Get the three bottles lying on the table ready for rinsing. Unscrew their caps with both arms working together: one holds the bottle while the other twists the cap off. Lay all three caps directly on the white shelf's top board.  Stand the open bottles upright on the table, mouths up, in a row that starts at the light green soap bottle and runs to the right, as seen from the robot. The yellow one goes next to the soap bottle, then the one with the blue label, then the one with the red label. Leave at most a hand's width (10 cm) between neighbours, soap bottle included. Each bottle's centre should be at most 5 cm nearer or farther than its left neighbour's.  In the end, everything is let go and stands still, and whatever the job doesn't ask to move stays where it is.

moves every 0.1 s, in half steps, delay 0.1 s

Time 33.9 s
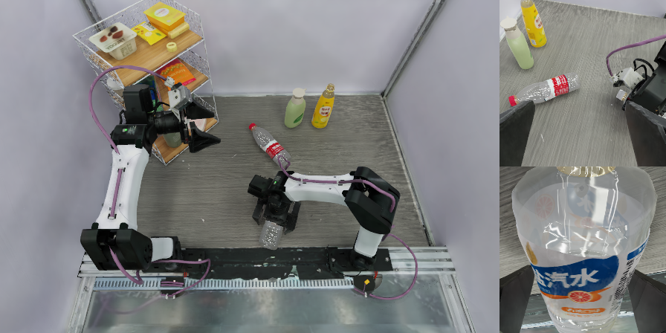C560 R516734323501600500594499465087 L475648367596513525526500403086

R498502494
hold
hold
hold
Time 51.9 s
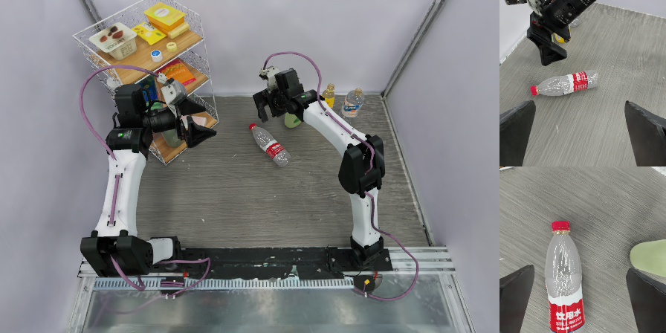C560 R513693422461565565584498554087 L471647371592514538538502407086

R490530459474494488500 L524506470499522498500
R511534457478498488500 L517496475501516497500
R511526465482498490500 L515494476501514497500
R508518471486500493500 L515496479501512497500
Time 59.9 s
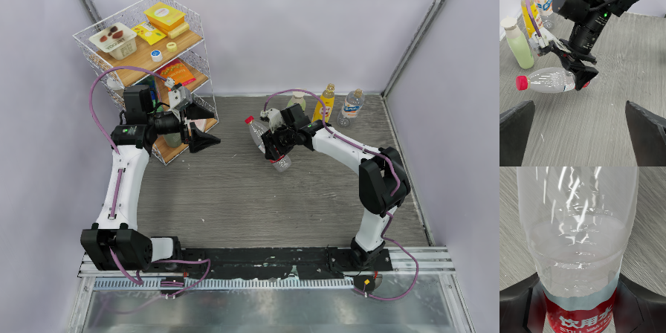C560 R515710385442573536566515574052 L475648367596513525525501403086

R450384475563468579490 L575490490498542501500
R452384469563468579490 L586494490494546499500
R456382462561468577490 L587496487492546498500
R462380456561468577490 L583494485492538498500
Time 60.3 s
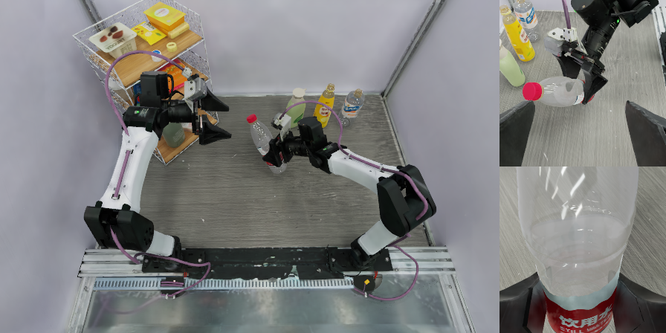C560 R511701379420543542552516584052 L485645370598514510509504400086

R469376448561468577490 L578490485492532498500
R475380447560470575490 L575494483492522498500
R482388443560472571490 L568496484493514497500
R487412451550478559490 L565504487493508497500
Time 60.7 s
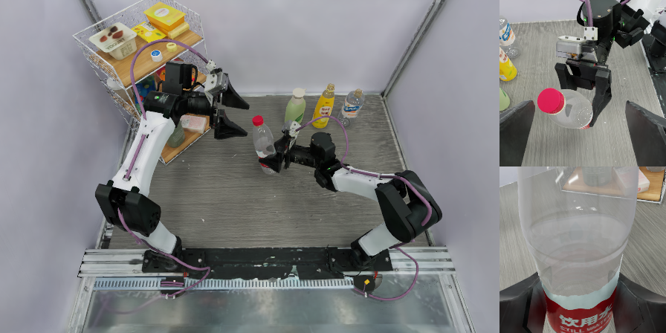C560 R507691372407507537538512592052 L497644369599514495494503400086

R489446457538482544490 L562510493494502499500
R495470470525488527490 L561516494493500500500
R499482479517492515490 L559514493
R501490483512494507490 L548512490497500499500
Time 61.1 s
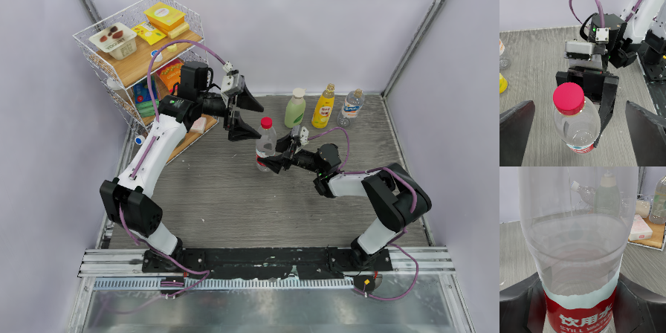C560 R506684370406484531531504595052 L507645368599513491491502400086

R500500486508496505490 L540514488496502500500
R500506486504496502490 L523512492
R500506486 L514512496
R500510488 L508514497
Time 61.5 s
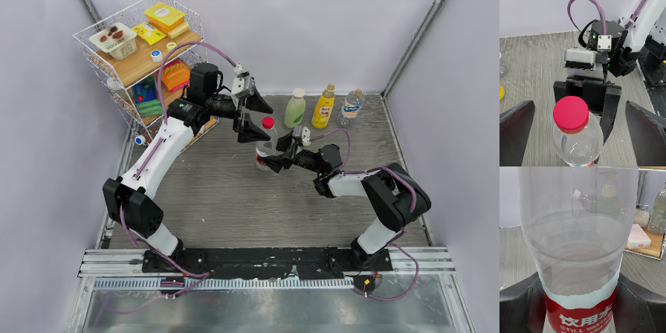C560 R506682369407481530530502595052 L512645366599513490490503401086

R500510488 L506516498
R500508488 L505516497
R499506491 L505516497
R500502496 L505516497
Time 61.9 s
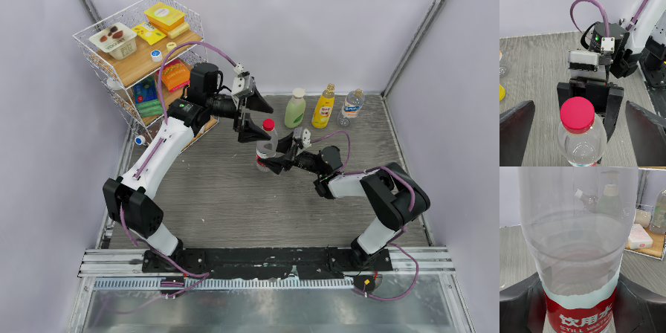C560 R506683368406481529529502596052 L512645366599513491490503401086

R499500498 L505512497
L503506498
hold
hold
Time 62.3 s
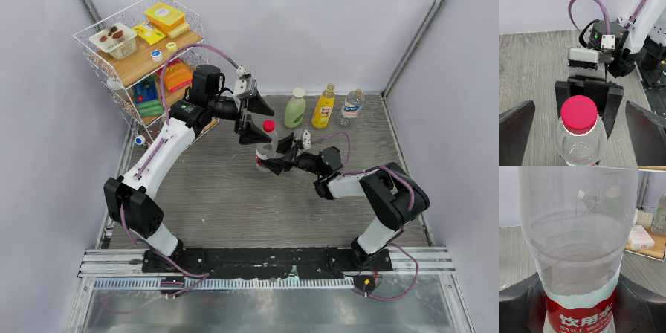C560 R506683367406480528529501596052 L513647366599513490490500401086

hold
L503500501500500500483
L506498501500500500483
L507498500500500500470
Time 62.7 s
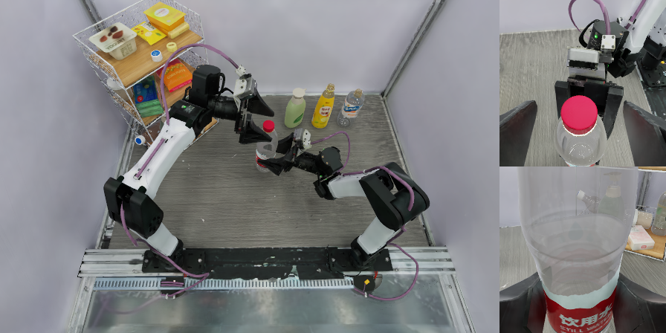C560 R506683367406480528529501596052 L513646366599513490490500401076

L506498501502500499481
L503496501502500499460
L501496502502500499460
L500498500500500500460
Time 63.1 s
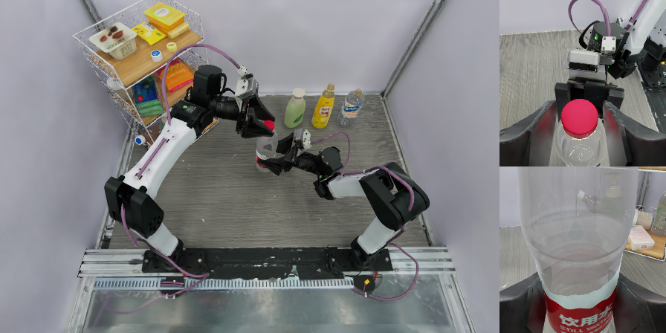C560 R506683367406480528529501596052 L514647366599513490490500401037

L498498501500500500469
L500498500500500500469
L500498500500500500469
R499502503500500500536
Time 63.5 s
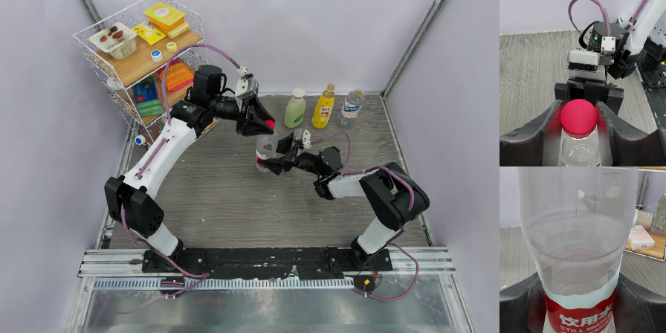C560 R506683367406480528529501596052 L514647366599513490490500401031

R498502501500500500536
R500502500500500500534
hold
hold
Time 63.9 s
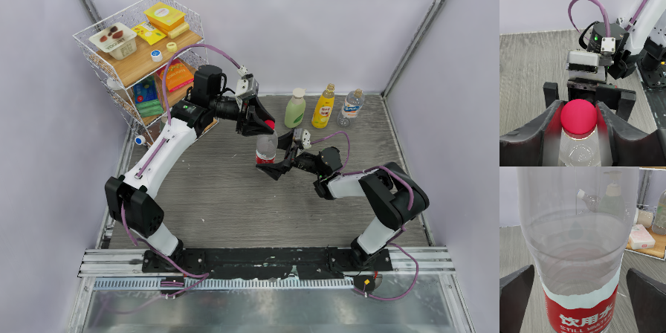C560 R506684367406480528529502596088 L514647366599513490490500401031

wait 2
R499506491497488492500
R497514481495476484500
R499512477494462475500
R501500480496452472500
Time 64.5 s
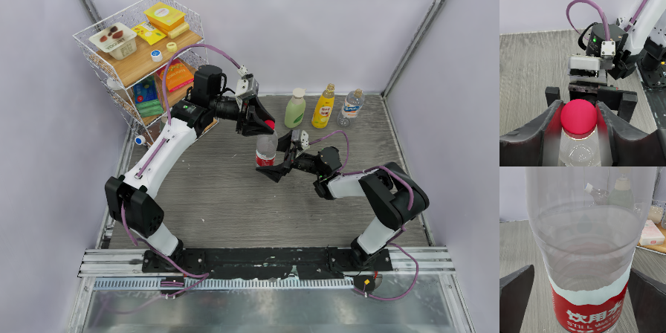C560 R505687364403487520520504598088 L514647366599513490490500401031

R509478492502452473500
R511470491503452475500
R508468495501464480500
R507468500502476484500
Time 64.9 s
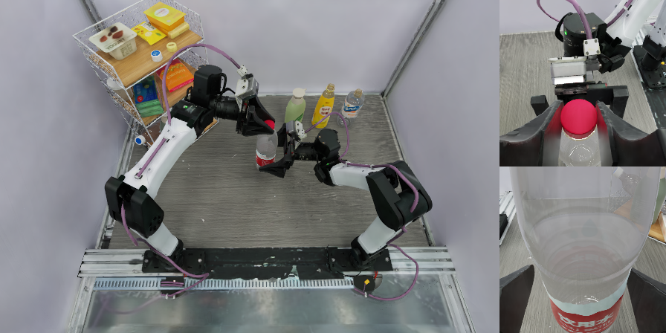C560 R505684365400496502502502600088 L514647366599513490490500401031

R509478499501486490500
R509482499501492494500
R509482499
R508478502
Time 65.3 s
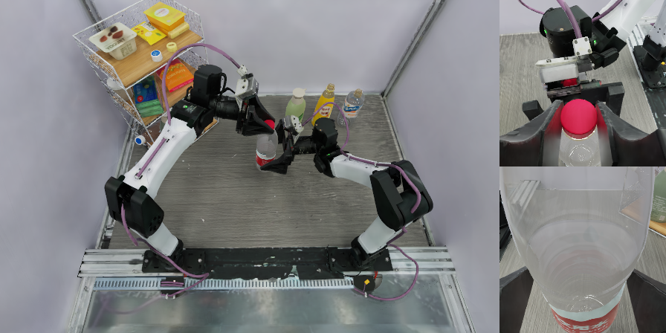C560 R505684365400501494494504600088 L514646366599513490490500401031

R508474505506500501500
R508472505507500503500
R507474503507500503500
R503480501507500503500
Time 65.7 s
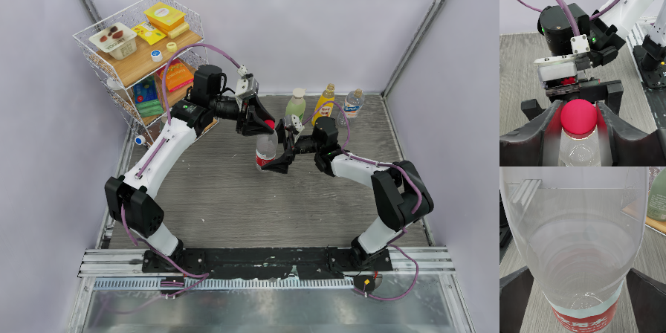C560 R506683365400501494494504600088 L514646366599513490490500401031

R500490500
hold
hold
hold
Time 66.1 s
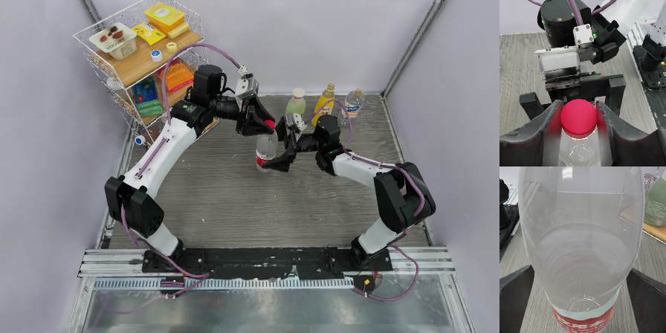C560 R506680365400501494494501600088 L514646366599513490490500401031

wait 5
R500502500500500500460
R500502500500500500460
R500502500500500500460
R500502500500500500460
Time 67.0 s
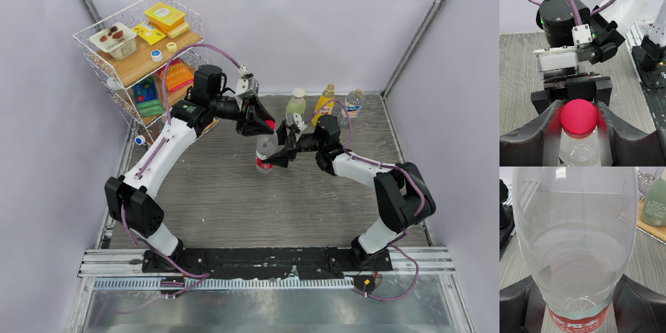C560 R506680366400501494494501600055 L514646366599513490490499401031

R499502498499500498460
R500502500499500498460
R499502510500514500490 L499498513502486499490
R502502522498528501490 L501496523502472499490
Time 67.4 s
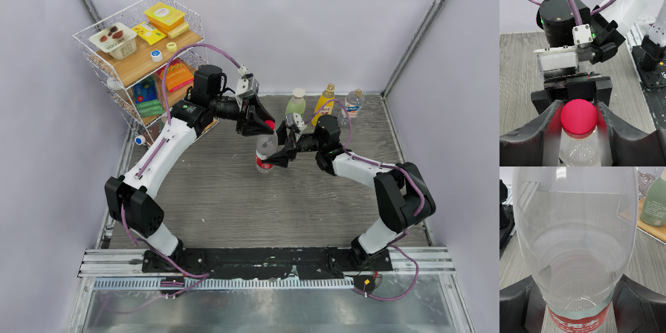C560 R506680366400501494494501600055 L514647366599514490490499401031

R504502528498546501490 L498496530502454499490
R509500532498560501490 L495494529502440499490
R512496530498570501490 L490490525503432498490
R514494534499578503490 L485488529502424496490
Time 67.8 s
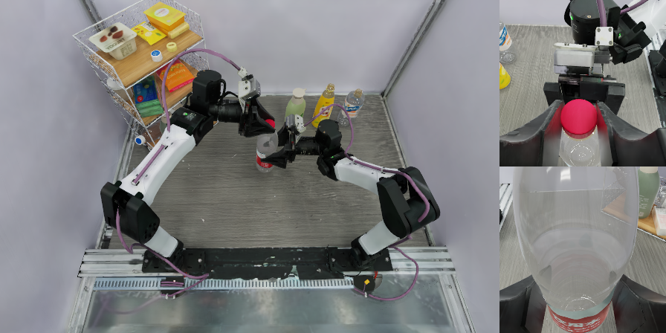C560 R507681368401501510510502599054 L514647368599515507507499400031

R519498533497580502490 L482492531500422496490
R524504534497582502490 L478498533498420497490
R528506532495582503490 L474498533498420497490
R531506530495582503490 L472498530500420496490
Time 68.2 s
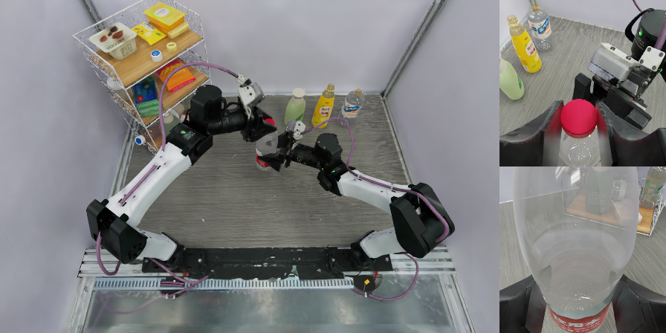C560 R507680369411501545545500589054 L514646369590516541541501409031

R533506526495580503490 L470496527498422494490
R536506522496576505490 L470494524500424493490
R532506517498570504490 L476492518500432493490
R529506512498562504490 L478494514500440493490
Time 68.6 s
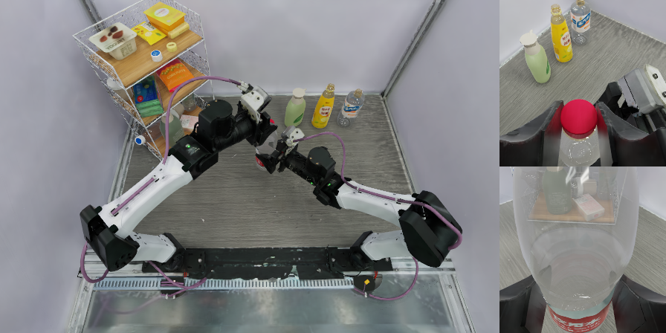C560 R507680370428502570570499572054 L513646369573516567567503426031

R520504506498548504490 L484494508500454493490
R514502503498536504490 L491494501500464493490
R507502500499522506490 L496494500498478494490
R503502501500512504490 L500492500498490494490
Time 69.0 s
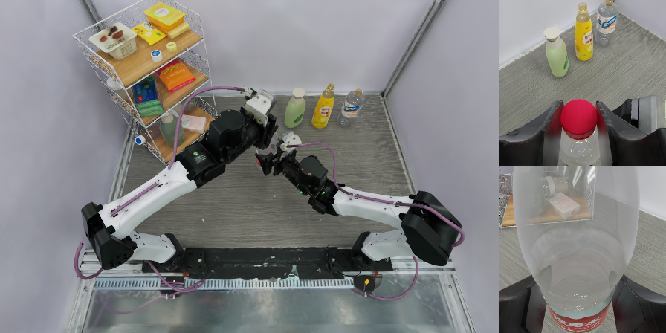C560 R508681369440502580580499560054 L513645369562515577578503437031

R501502502499506503490 L499484503498494494490
R501502502500504504490 L499476503498496494490
R502500503500504504490 L499462503500498493490
R502502503500504504490 L501452502500498493490
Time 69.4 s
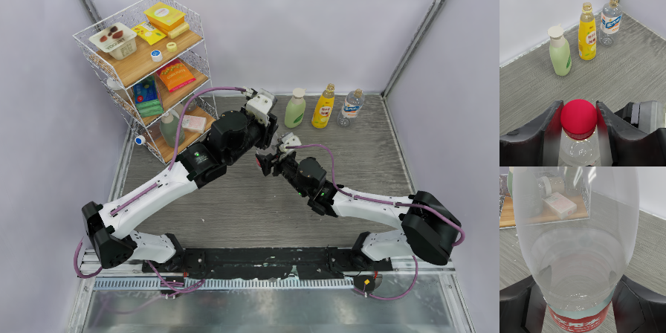C560 R508681369442502581581499558054 L513643369560515578579503439031

R501500502500504504490 L502466503501498494490
R501500502500504504490 L502484503
L502504503
L502508503
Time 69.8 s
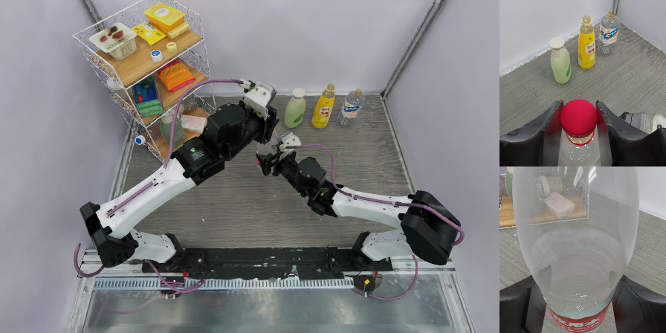C560 R508681370443502582582499557054 L513638369560513579579502439031

L502504503
L502504503
R501506497 L502504503
R502508499
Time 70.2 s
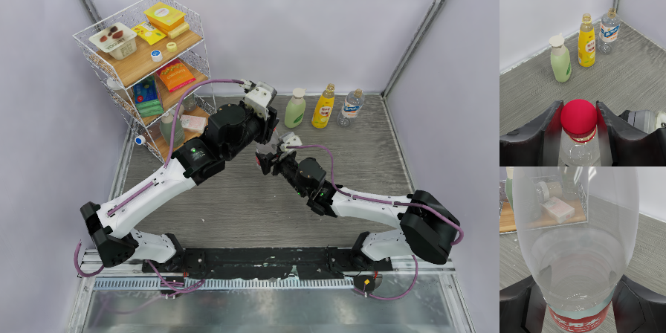C560 R508680370443500582582501557054 L513639369560514579579502439031

R502508499
R500504500
hold
hold
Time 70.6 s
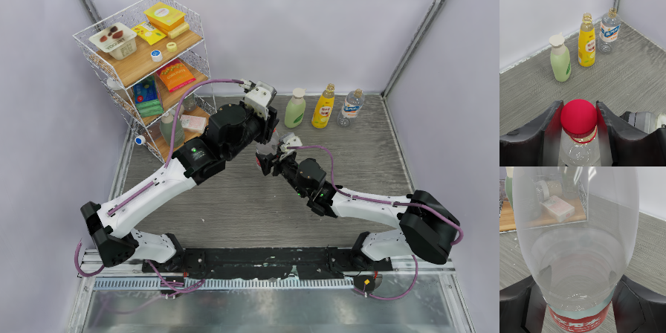C560 R508681370443500582582501557054 L513639369560514579580501439031

R517504508 L474496512500486500490
R534508516 L446494523500474500490
R573514536500504500490 L398486537503456501490
R606508551503508501490 L358478549503444501490
